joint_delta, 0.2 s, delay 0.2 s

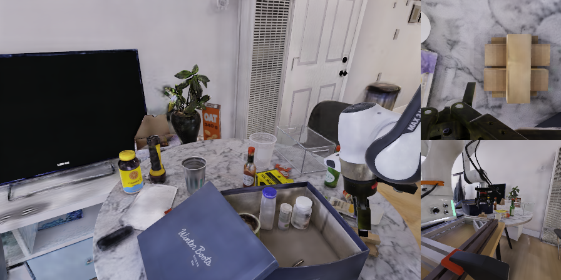R joints 14 11 -21 -158 -10 157 -22, 317 -63 78, -23 -10 -97, -40 92 0, 88. Camera 254 579 577, 65 -62 -43, -69 -72 0

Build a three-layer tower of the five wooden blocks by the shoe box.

R504378490494446382530500
